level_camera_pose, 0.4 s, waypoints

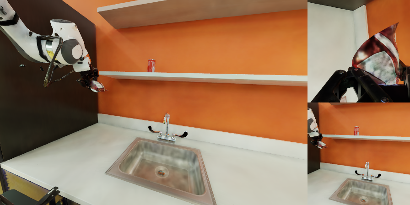R -404 16 662, -10 72 69, 29 -64 71, 57. Camera 420, 1 16 99, 100 -5 0
R399504416490572569529436571057

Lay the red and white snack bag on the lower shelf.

R410460409495563577535429561057
